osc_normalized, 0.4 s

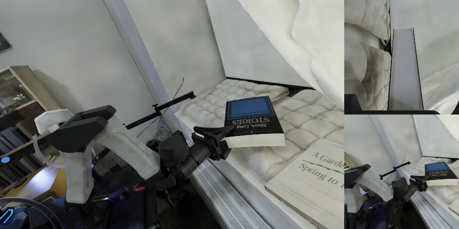R 538 -20 137, 90 44 -1, 2 -2 100, 43. Camera 400 -387 457, -1 91 -42, 90 -17 -39

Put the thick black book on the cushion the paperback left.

[-0.032, 0.165, 0.012, -0.002, -0.008, 0.057, 1.00]
